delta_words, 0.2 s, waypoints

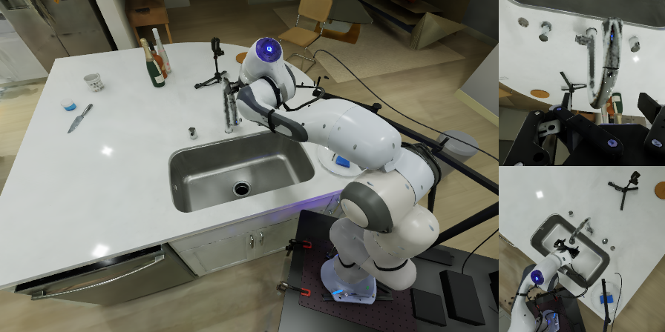R -32 549 797, -23 76 61, -91 5 -42, 89. Camera 978, 0 80 60, 100 0 0

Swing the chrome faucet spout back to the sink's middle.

R right 1 down 3 away 2 tipaway 0 close 1
